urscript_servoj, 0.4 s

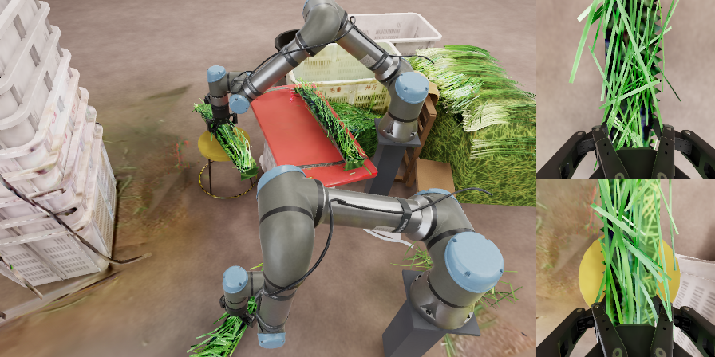R joints -84 -144 -78 -48 91 61, 744 -414 306, 0 0 -100, -82 -57 1, 74. L joints -80 -164 -101 -4 91 126, 564 324 53, 0 0 -100, -90 44 0, 75. Camera 406 787 1291, 8 -69 -72, -99 -11 0
servoj([-1.4716, -2.5197, -1.3569, -0.8377, 1.5941, 1.0595]) # right
rq_move(38) # right
servoj([-1.4014, -2.8640, -1.7579, -0.0621, 1.5828, 2.2009]) # left
rq_move(36) # left

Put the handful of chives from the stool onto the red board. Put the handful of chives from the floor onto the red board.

servoj([-1.4714, -2.4807, -1.3590, -0.8752, 1.5933, 1.0605]) # right
rq_move(41) # right
servoj([-1.3997, -2.8037, -1.7982, -0.0813, 1.5828, 2.2006]) # left
rq_move(38) # left
